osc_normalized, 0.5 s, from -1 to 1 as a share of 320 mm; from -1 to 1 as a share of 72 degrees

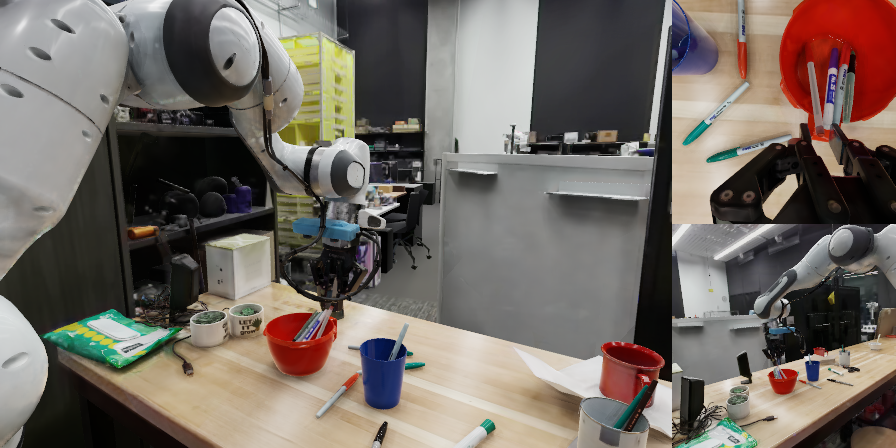R 627 55 110, -21 0 -98, 0 100 0, 25. Camera -50 -390 437, 83 53 -19, 54 -84 0

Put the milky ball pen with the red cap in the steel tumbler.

[0.006, 0.002, 0.023, -0.002, 0.001, 0.000, 1.00]
